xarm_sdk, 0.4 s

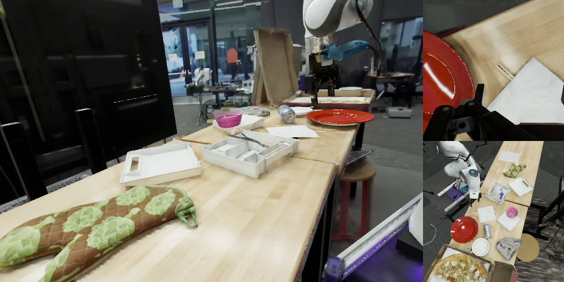R 391 -146 129, -1 -18 -98, 0 98 -18, 88. Camera -75 581 276, 82 -47 -32, -52 -85 -9
arm.set_servo_cartesian([391.2, -146.1, 129.0, -169.6, -0.3, 179.7])
arm.set_gripper_position(846)

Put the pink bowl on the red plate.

arm.set_servo_cartesian([431.2, -110.3, 128.9, -168.8, -0.7, 179.7])
arm.set_gripper_position(432)
